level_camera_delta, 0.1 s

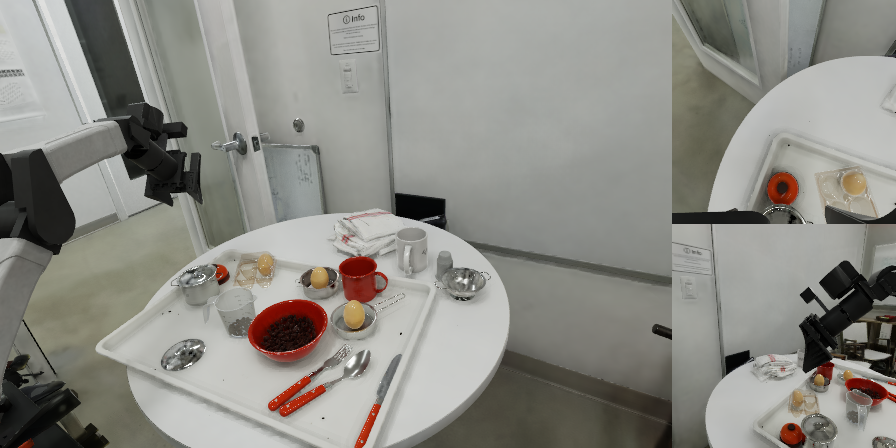R -406 300 841, 6 69 72, 100 1 -9, 74. Camera 560, -5 43 90, 99 12 0

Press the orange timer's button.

R500497499501500500499
